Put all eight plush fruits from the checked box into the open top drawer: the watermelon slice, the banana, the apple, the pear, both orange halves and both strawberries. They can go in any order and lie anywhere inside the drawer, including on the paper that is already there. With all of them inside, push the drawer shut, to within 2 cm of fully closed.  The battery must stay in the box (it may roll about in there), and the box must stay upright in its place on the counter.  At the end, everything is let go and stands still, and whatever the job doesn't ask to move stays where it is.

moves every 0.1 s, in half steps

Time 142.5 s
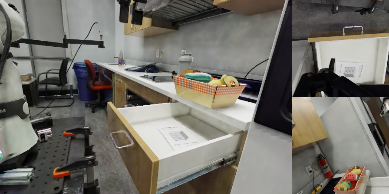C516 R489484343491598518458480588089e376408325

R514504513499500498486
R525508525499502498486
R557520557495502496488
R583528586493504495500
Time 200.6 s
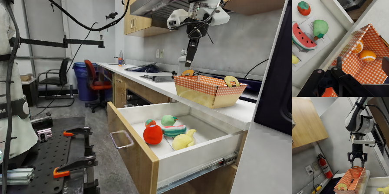C516 R549505410503586551532451581069e436408353

R651584610509540509500
R624604607505528509500
R589608590501516506500
R565606576500512504500
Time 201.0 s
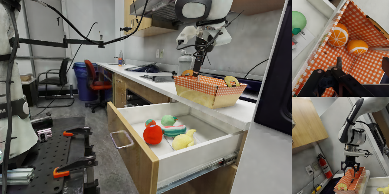C516 R561515423507584553542449575069e449417362

R549584555499508503500
R539564540499508503500
R533538525499508503500
R527524515501508502500
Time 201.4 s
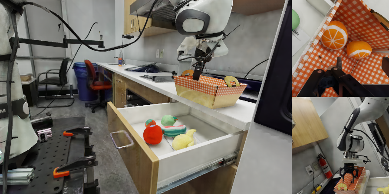C516 R565525429508585552543450575069e455422366

R522516511502508503500
R519516510502506503500
R518518508500506504500
R517518506499506503500
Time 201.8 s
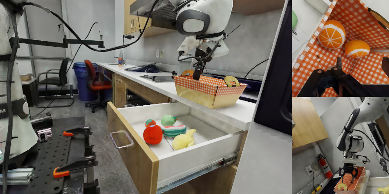C516 R566525430508584553544449574069e455423367

R516518505
R513514502
R509508500
R505502497
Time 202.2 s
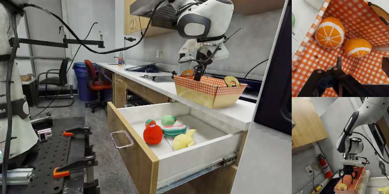C516 R568527431508585553546450573069e457425367

R501498497
R498496497
R496498497
R495498498
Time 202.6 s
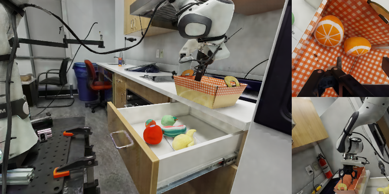C516 R568527430508585553546450573069e458425367

R495498498
R495498498
R496498497
R496498497
R496498497
R498512508
R499528519
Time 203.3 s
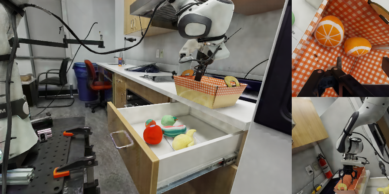C516 R568527431508585552545450574069e458426367

R501542527
R505556534
R508562535
R513562536
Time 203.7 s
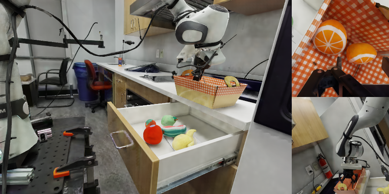C516 R567534434508585552545451574069e459428369

R515552535
R517544534
R516530528
R514520522
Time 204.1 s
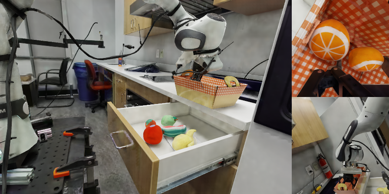C516 R567539437508586551545451575069e462431371

R513510515504502500460
R510504510504502500460
R510502510503500501460
R508504507502500499460
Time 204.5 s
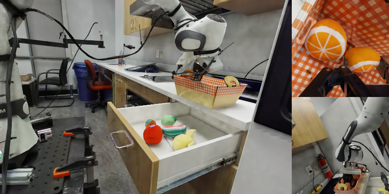C516 R568539438508585552546450574050e462432371

R506506506502500499460
R505508504500500500460
R505508504500500500460
R505506504
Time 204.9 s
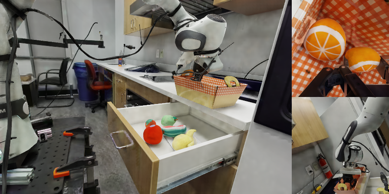C516 R568539438508585552546450574050e462432371

R505506504
R504506503
R503504501
hold
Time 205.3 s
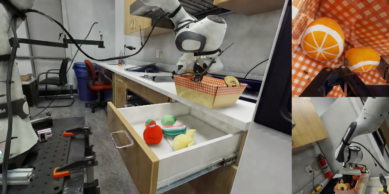C516 R569540439509585552546450573050e462433372

hold
hold
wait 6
R495482491
R496466484
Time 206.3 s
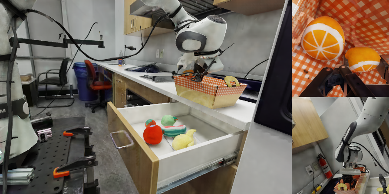C516 R569539438508585552546450574050e462433372

R492422465
R488382450
R474346430
R460330412
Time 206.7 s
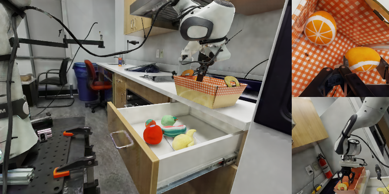C516 R571525433509584553544449574050e458427368

R428356384488498502490
R402388362478496501490
R378436348469496502490
R360470345463494500490
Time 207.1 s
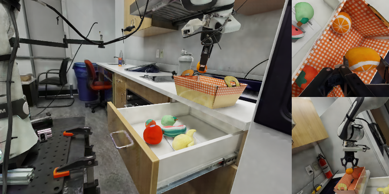C516 R565509416508588546542455579050e448416361

R349490346461494499490
R346496348461494499490
R350494351461494496490
R353494353462492494490
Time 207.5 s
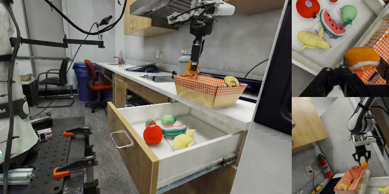C516 R545509389505597523538477589050e432406350

R360508356460492490490
R364522361457490490490
R379562378464490488490
R395594391471492489490
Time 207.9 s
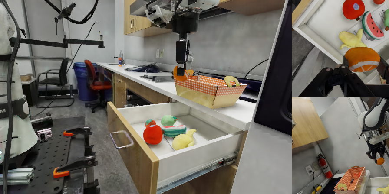C516 R528514367505600502533496594050e419402341

R424632426482494489490
R450656452491496491490
R476670481496498493490
R497680495496498493490
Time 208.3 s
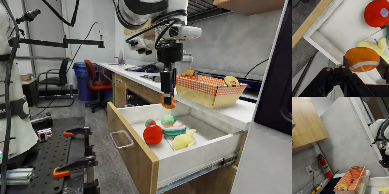C516 R520534359507600497532500595050e421402341

R512678505497498495490
R517676509
R519652514500494496490
R520628516501494497490
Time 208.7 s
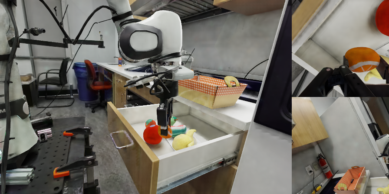C516 R520562359508600496534502594050e441410353

R524600514501494497490
R524578514503494496490
R521556513503496494490
R517544514503496494490
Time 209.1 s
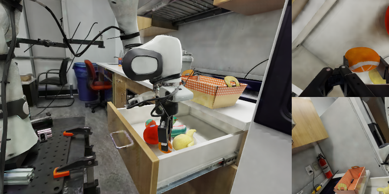C516 R522575359507600495533503594050e453418358

R514524513504496495490
R511510515504494495490
R511500515504494495520
R509496516504496495520
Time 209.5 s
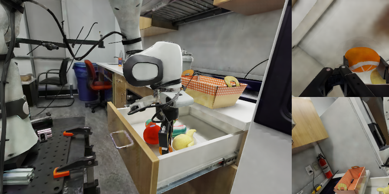C516 R522578359507600495533503594053e455420358

R508494514504496495520
R506494515504496495513
R506496515504496495500
R503496514504496495500
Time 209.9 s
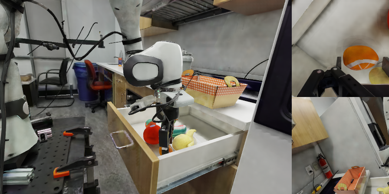C516 R523578359508600495533502594070e456420358

R502496512
R501496506
R498496501
R496498500
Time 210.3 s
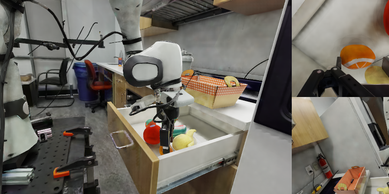C516 R524578361510599497531500595070e456420358

R495498498
R496498500
R496498500
R497496499
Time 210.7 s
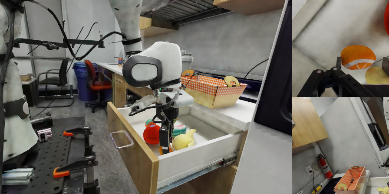C516 R524578361510599497531500595070e456420357

R498496501
R498496501
R498496501
R498496501
R497476502
R497458502
R492412502503494501500
R488372502505488504500
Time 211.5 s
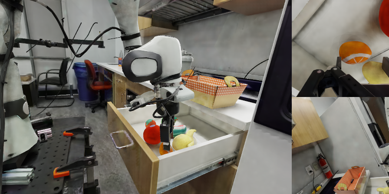C516 R524574361511599498531499595070e453418357

R485334502514470508500
R481308499521456509500
R482296496528446509500
R482296496531442510500
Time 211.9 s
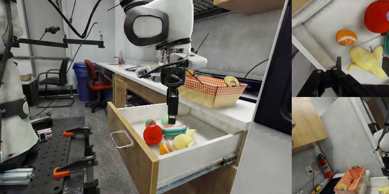C516 R524546362506599510510489599070e433406346

R492310511533438509500
R508326526533436509500
R523366537530444508500
R536402539524452510500
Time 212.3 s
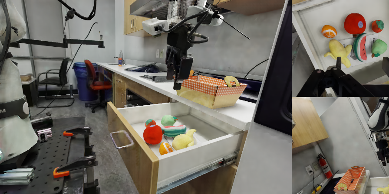C516 R523519366498596528480472594070e419402341

R557430557519458510500
R576444574518460511500
R603466602518462511500
R624486627516462512500
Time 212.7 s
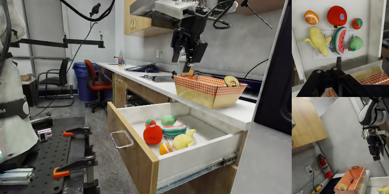C516 R531507377490592538462461584070e426404343

R638506643513462511500
R645522648513462511500
R643536649513462511500
R640544646514462513500
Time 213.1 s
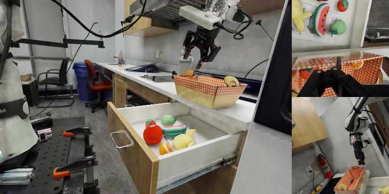C516 R547506400480588543449453572070e446413351

R608576634510470510500
R578602623505478509500
R540618597499486507500
R514616575497492506500
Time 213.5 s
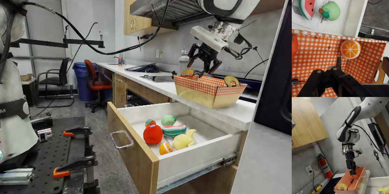C516 R555517417472585545443448563070e462426358

R507592549
R506570531
R509544516
R511528508
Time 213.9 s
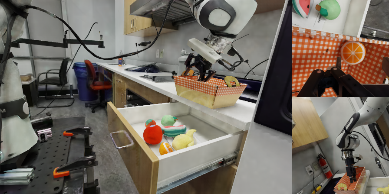C516 R555525422471585545442447562070e465430360

R511522503
R511522503
R511522503
R511522503
R511520503
R508518502
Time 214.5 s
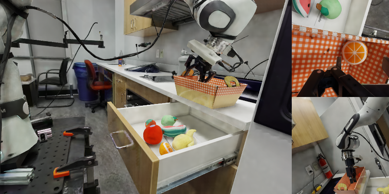C516 R555527423471585544442447562070e466431361

R507512501
R505506497
R504500495
R502496495
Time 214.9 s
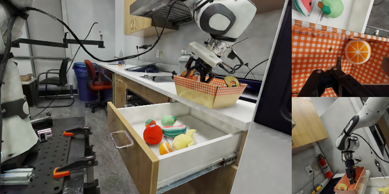C516 R556528423471585544442448563070e467433362

R498496497
R495498496
R494500497
R494500497
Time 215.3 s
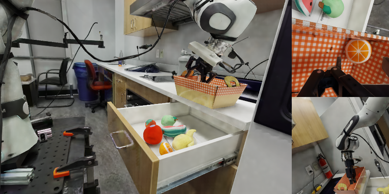C516 R557528423471585543442449564070e467433362

R495498498
R495498498
R495498498
R495498498
R492512507
R488526516
R486542524
R484552529
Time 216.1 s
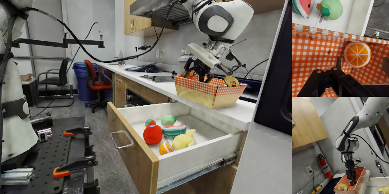C516 R555530424470585543442448563070e467433362

R488556532
R490556531
R493548529505504497500
R494540526505504497500
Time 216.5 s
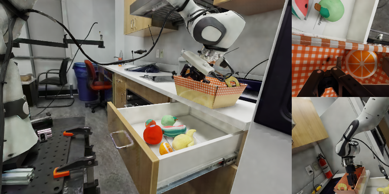C516 R552538428470586541442449564070e467435365

R498526522505504497500
R503514517505502497500
R505504513507502496460
R508498509507502496460
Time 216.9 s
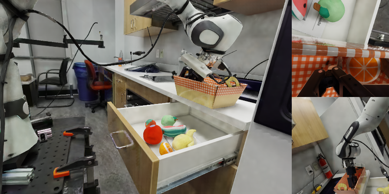C516 R551541428470586541442449564067e467435365

R508498509507502496460
R506498510508502498460
R505500509508502498460
R505498509508502498460
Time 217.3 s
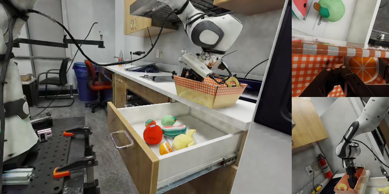C516 R552541428470586541442450564049e467435365

R505500509508502498460
R505500509508502498490
R504500507505502497490
R502502503
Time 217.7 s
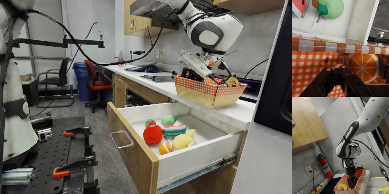C516 R552540429471586543443449564049e468435365

hold
hold
hold
hold
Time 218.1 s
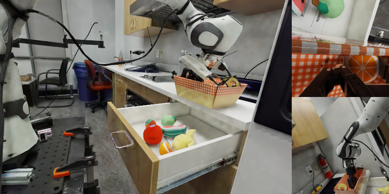C516 R553541430471585544443448563049e468435365

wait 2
R501480493
R504462486
R509422467
R511386450
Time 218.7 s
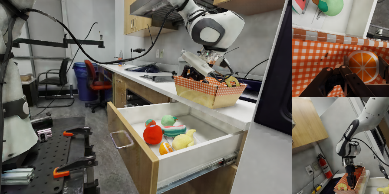C516 R554537429473585544442449563049e467434364

R512358436
R513342426
R499360429495500503490
R485382437493500504490
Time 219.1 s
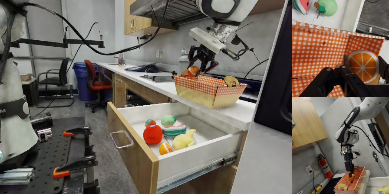C516 R556513419473584547441447561049e461426358

R448418444476494502490
R419444449462488498490
R372468452449484494490
R338482456441482489490
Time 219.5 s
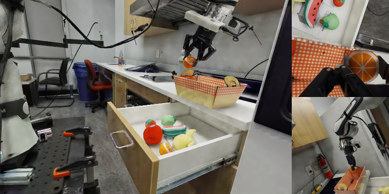C516 R545505413472591531435458563049e452418357

R315496453436482488490
R309506449436482483490
R319536443439482481490
R331562441443482479490
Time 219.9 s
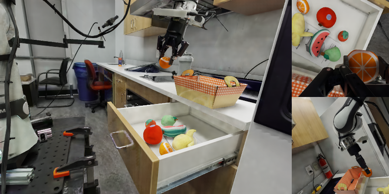C516 R518507409476597498424483563049e434407356

R359600444459490484490
R384628448477496488490
R419650454489502492490
R446660457494504494490
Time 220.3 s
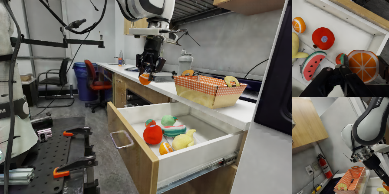C516 R499527403480597485421493560049e426405355

R464664465494506494490
R474668474495506496490
R482664480495504496490
R487660485494504497490
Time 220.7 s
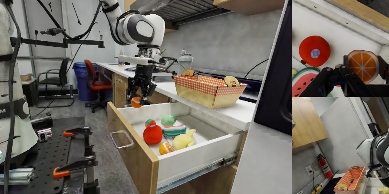C516 R492552398481597485421494561049e432407359

R494638490494504497490
R499618494494504497490
R503594498495504496490
R506576499495504496490
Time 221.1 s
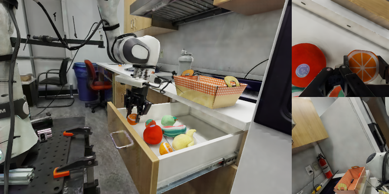C516 R489570396481597485421494561049e442413365

R507560501496504497490
R510548501496504497490
R514530504495504496490
R516518505495504496490
